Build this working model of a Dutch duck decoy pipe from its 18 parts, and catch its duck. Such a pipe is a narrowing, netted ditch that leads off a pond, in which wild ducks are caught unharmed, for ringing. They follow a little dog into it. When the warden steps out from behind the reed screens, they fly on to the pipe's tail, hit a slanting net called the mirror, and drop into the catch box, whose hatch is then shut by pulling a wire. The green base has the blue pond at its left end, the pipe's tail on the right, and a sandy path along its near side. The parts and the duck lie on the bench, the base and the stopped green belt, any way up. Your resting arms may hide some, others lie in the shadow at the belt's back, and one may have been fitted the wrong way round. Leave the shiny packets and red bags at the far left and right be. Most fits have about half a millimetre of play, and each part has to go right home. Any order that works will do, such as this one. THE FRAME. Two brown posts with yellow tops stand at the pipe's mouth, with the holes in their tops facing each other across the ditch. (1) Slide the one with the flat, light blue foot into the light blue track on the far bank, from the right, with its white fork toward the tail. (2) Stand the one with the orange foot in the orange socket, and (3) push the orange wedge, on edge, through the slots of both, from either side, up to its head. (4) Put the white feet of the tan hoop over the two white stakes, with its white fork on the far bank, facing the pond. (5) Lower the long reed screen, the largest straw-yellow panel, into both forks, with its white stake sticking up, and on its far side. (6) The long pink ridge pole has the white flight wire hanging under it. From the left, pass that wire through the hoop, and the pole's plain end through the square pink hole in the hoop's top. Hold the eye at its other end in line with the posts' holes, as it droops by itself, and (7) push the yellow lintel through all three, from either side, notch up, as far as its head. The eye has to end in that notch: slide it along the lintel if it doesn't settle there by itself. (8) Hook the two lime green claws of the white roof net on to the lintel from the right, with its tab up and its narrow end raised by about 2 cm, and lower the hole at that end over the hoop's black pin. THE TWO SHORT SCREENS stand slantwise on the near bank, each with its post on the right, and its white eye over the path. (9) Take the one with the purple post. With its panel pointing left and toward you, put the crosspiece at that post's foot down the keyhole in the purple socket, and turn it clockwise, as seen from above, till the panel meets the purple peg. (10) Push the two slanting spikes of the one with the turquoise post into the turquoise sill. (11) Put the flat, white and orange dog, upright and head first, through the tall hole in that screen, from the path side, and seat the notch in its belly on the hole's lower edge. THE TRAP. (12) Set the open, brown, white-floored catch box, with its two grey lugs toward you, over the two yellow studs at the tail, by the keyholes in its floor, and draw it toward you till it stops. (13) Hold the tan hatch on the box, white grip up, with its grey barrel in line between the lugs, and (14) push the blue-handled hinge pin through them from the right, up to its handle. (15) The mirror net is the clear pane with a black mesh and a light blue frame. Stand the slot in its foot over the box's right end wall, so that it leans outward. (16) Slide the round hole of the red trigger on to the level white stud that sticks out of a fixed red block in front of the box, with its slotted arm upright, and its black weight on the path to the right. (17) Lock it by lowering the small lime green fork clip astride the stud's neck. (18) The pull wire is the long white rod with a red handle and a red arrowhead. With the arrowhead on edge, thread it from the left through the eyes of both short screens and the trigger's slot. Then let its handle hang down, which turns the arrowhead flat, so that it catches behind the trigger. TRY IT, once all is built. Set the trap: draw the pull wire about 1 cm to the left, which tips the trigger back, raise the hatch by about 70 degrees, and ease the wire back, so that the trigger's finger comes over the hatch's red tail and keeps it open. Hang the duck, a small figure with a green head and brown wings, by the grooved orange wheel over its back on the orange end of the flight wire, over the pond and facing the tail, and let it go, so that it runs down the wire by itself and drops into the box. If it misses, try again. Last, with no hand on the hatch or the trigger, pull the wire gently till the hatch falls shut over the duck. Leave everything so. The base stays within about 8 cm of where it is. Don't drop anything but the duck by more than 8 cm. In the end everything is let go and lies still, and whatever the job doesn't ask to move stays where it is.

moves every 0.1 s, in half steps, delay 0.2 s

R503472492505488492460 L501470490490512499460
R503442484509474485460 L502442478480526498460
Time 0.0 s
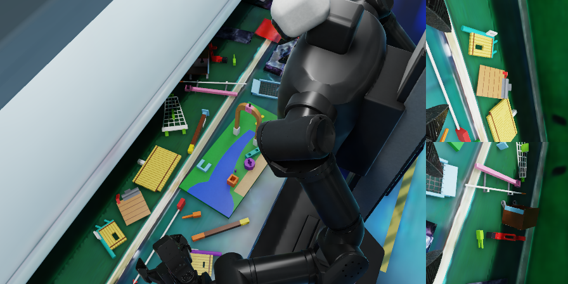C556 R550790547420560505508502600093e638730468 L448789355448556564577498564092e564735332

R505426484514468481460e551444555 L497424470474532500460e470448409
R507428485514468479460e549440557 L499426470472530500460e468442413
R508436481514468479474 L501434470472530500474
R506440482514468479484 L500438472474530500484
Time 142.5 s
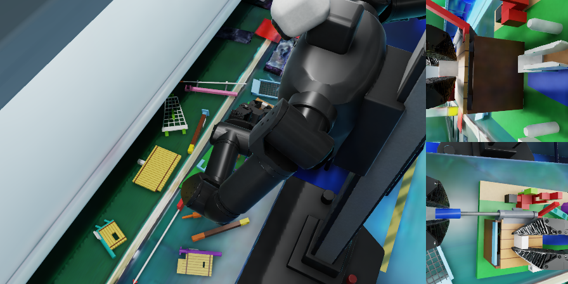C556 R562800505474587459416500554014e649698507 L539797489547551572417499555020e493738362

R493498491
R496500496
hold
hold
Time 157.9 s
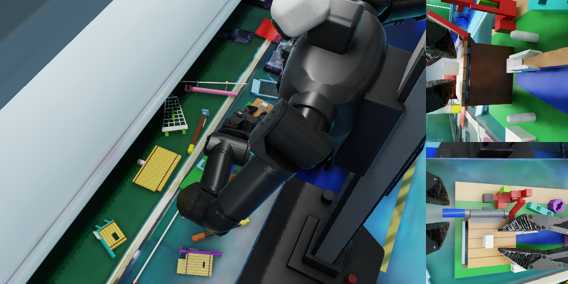C556 R555793494479592467417501556022e647700508 L534796482548549573416500555027e491736354

R502490500 L502480498
R502494500 L504482502
R502498498 L506484505
L505484507
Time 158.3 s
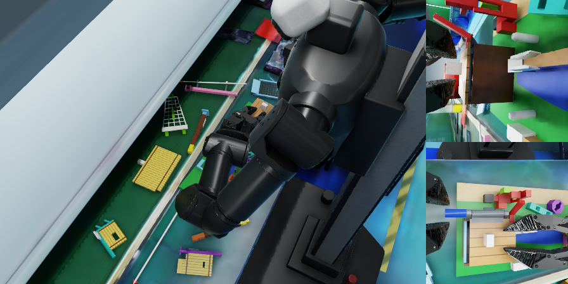C556 R556791494479592467417501556022e648699507 L533795481548548573416500555027e490735352

L505484507
L507484507
L506488505
L504492504
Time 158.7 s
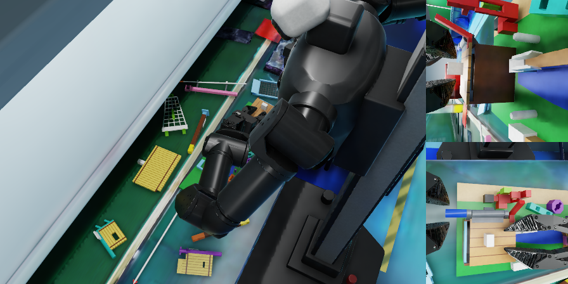C556 R556791494479592467417501556022e648699507 L533794481548548573417500555027e490735352

L502496502
hold
hold
hold
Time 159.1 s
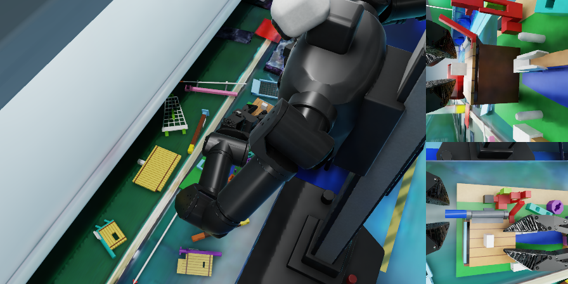C556 R556791494479592467417501556022e649699506 L534793482549547574417500555027e490734352

R489484515491504507500 L475498488495498506500
R477466532485510515500 L446494473489494513500
R476466550486514517500 L432492470489492515500
R480470548484512517500 L435494468488494517500
R484474549480512518500 L435500462484494519500
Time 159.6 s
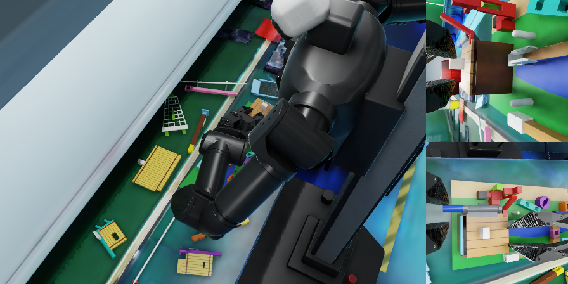C556 R553787496472587460419500558022e650700503 L527793478545553572416498554027e488732350

R486478547484512517500 L441498467486494517500
R482478549482512517500 L443502467486494519500
R476470548478512518500 L439512461482494523500
R480480544485510515500 L452510470486496517500
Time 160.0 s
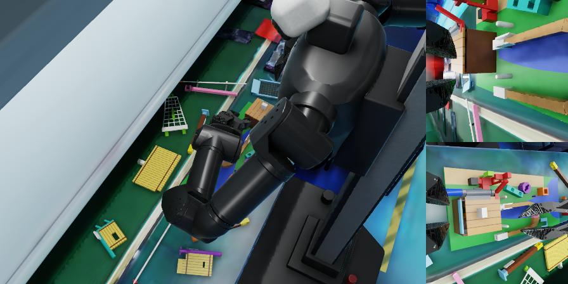C556 R550781504458577451423499564022e650703500 L516793471535565568414493551027e483727346

R480478540485510515500 L460510474489498515500
R479474536483508515500 L460516470486498517500
R481478536485508513500 L462514473486498517500
R486486527489506509500 L477510482491498511500
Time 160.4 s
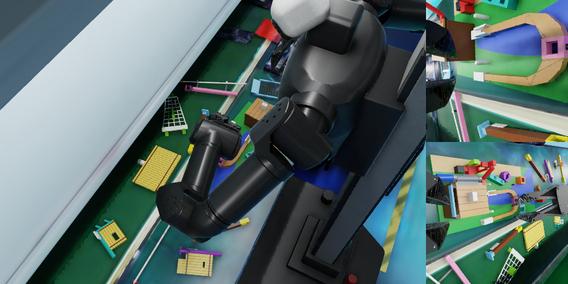C556 R546775511447564445427499569022e648708501 L506795465524575561414487549027e481723345

R493496513496502504500 L481506488493500509500
R498500504 L481506488493500509500
L481504488493500509500
L487504491495500508500
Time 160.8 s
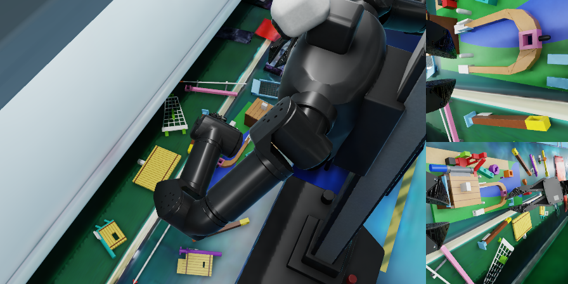C556 R543773515442558442429500571022e645710502 L500797461517581556415484549027e479722346

L491502493495500506500
L491504493496500504500
L491502493496500504500
L491504491495500506500e487488507
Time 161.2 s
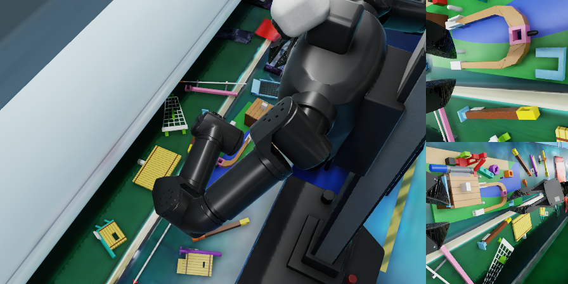C556 R543773515442558442429500571022e645710502 L498797460513583554415481550027e478721347

L491504493495500506500e487488507
L494504495
hold
hold
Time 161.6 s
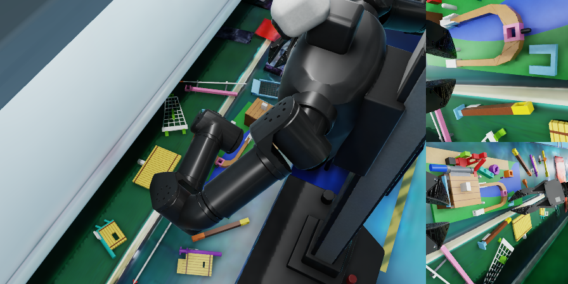C556 R543773515442558442429500571022e645710502 L496798459511585551416480550027e476719349

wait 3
L504528504495500488500
L505550507490500479500
L499552506490498481500
L501542506493498485500
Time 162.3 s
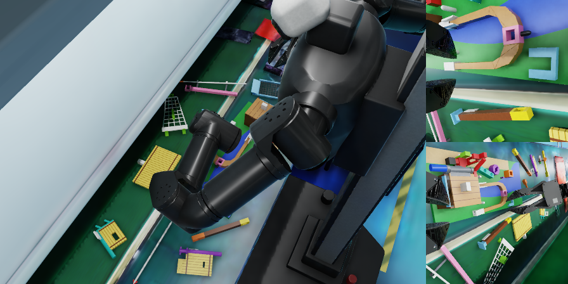C556 R543773515442558442429500571022e645710502 L497801459515586549415486551027e476720350

L504536504495498490500
L504532502495500492500
L506526503497500494500
L504520502498500496500
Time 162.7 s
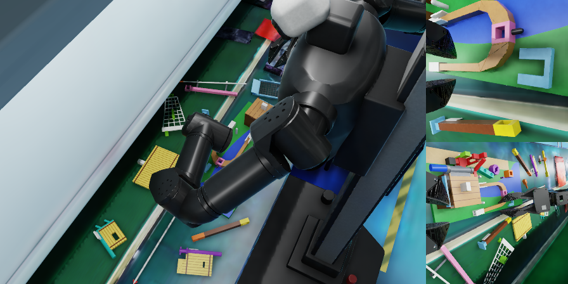C556 R543773515442558442429500571022e645710502 L497809460523586545414496551027e477722354

L506516503
L504514500
L504512500
L502512502
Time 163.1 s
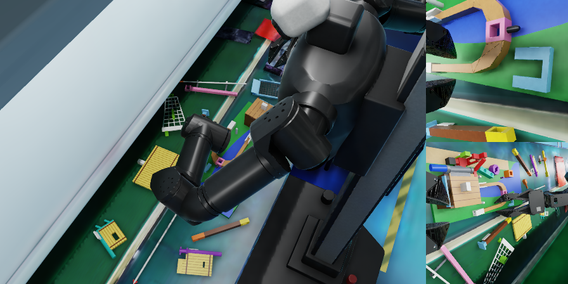C556 R543773515442558442429500571022e645710502 L498813461525586544414499551027e477723356

L502512502
L502510502
L502506500
hold
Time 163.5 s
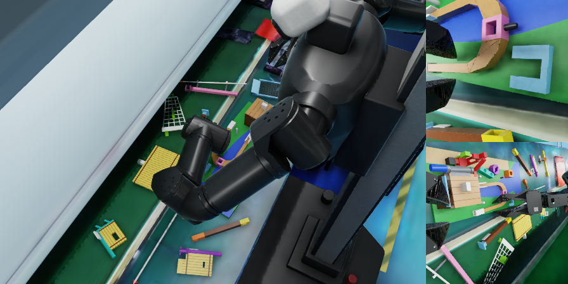C556 R543773515442558442429500571022e645710502 L498815461525586544414499551027e478724357

L502502500500500498484
L502502500500500498484
L500502498498500500488
hold
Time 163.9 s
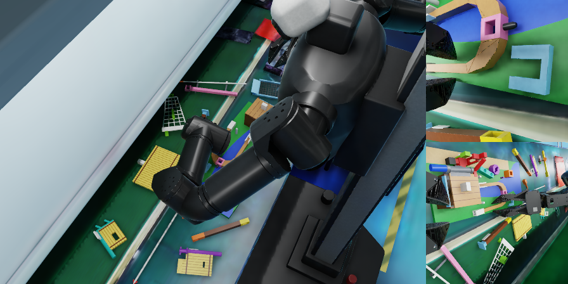C556 R543773515442558442429500571022e645710502 L498815461526586544414500551020e478724357

hold
hold
hold
L500500500500500500487
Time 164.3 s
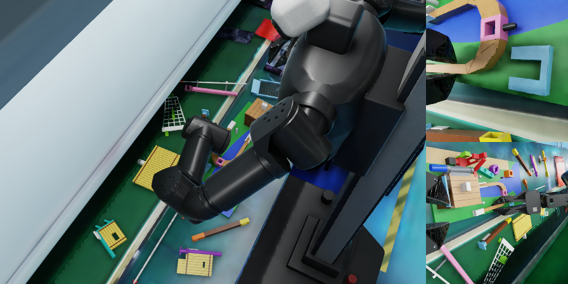C556 R543773515442558442429500571022e645710502 L498815461526586544414500551013e478725357

L500500500500500500487
L500500500500500500489
L500500500500500500489
L500500500500500500489
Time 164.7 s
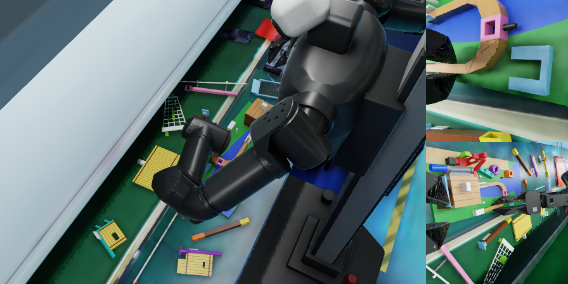C556 R543773515442558442429500571022e645710502 L498815461526586544414500551012e478724357

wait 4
L501474494500496496490
L501448486499492492490
L500444476499480486490
L501454466500472480490
L506466456498470476490
L505466460498470476490
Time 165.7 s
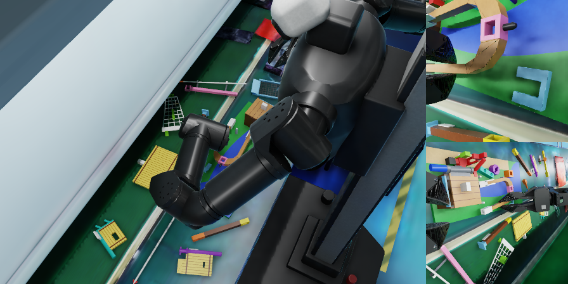C556 R543773515442558442429500571022e645710502 L499808457529585545410508542012e478723352

L507466464496472476490
L507468466496472474490
L507470470496472474490
L507472470494472473490
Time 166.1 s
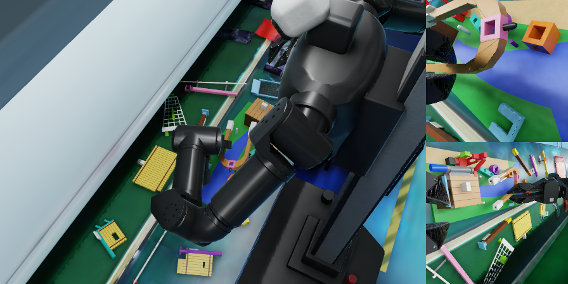C556 R543773515442558442429500571022e645710502 L502802449535580549406527522012e482722341

L508472475494472473490
L508472477496472474490
L510474479494474473490
L510476481492474473490
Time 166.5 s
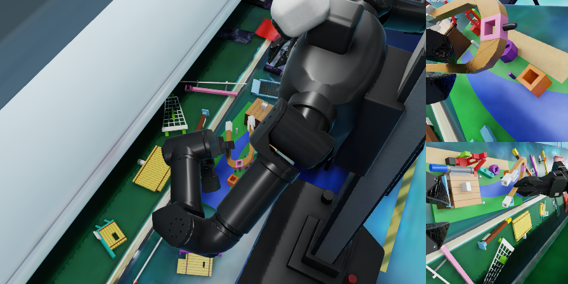C556 R543773515442558442429500571022e645710502 L505796443541574553411546503012e485721334

L509478485492474471490
L511480485492476471490
L511480489492476471490
L511478493492476471490
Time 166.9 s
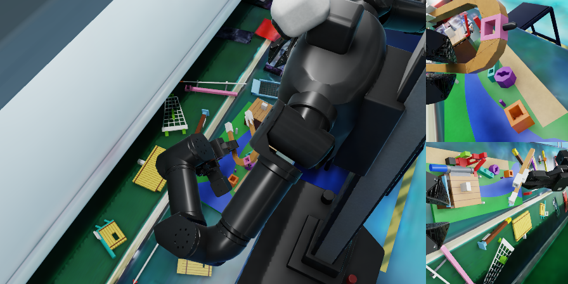C556 R543773515442558442429500571022e645710502 L509791439546568557424564485012e488720329

L510482495492476471490
L512482497490476471490
L514484497489476471490
L514484501491478469490
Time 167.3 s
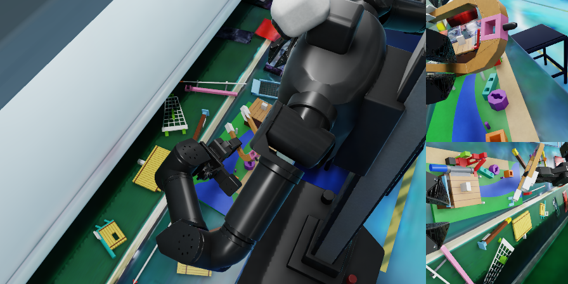C556 R543773515442558442429500571022e645710502 L512786438550561561444577470012e490719325

L514486503491478469490
L516488505489478471490
L520488506487480469490
L519488508487480469490
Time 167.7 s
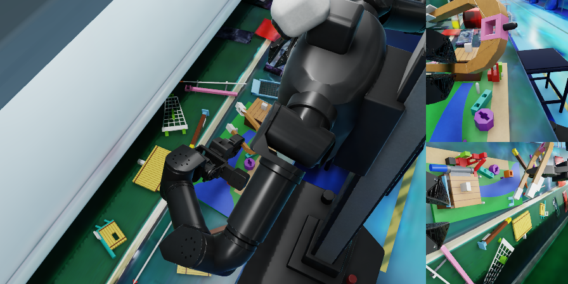C556 R543773515442558442429500571022e645710502 L515782439553554566468584457012e492719323

L515490511487480469490
L519490512487482469490
L519492516487480469490e520516498
L521490518487480469490e524516496
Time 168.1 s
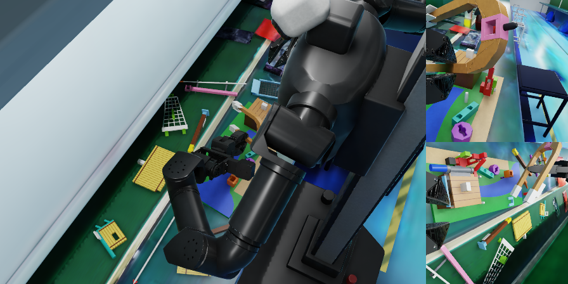C556 R543773515442558442429500571022e645710502 L519779441555548569494584446012e494720322

L518488520487482469490
L516488521485482471490
L518492522485482471490
L522490522485482471490
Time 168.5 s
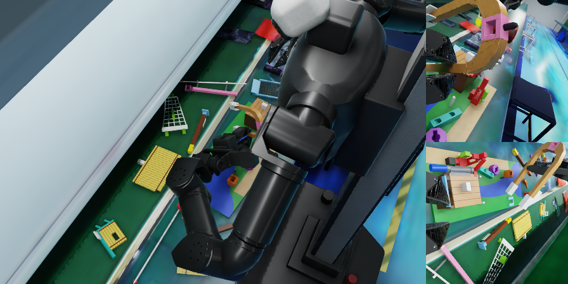C556 R543773515442558442429500571022e645710502 L522778445555544571521576438012e498722322

L520492524483482470490
L520492524483484470490
L518494524483484470490
L516494523480482472490
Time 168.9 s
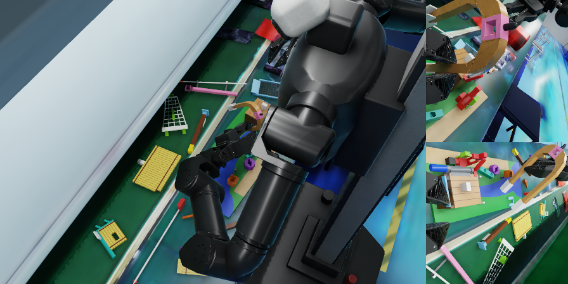C556 R543773515442558442429500571022e645710502 L524777449554541573544560434012e501724322

L516496523480482474490
L518494524480484474490e525522508
L516498523478484474490e527526512
L512496525480482474490
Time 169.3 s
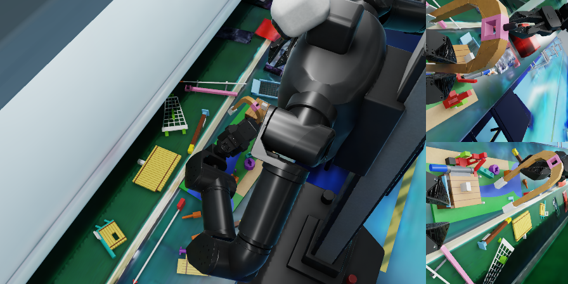C556 R543773515442558442429500571022e645710502 L527777454552542574563539433012e503727323

L510500523478482476490
L510502519478482478490
L509496515487490487490
L507496511495494493490
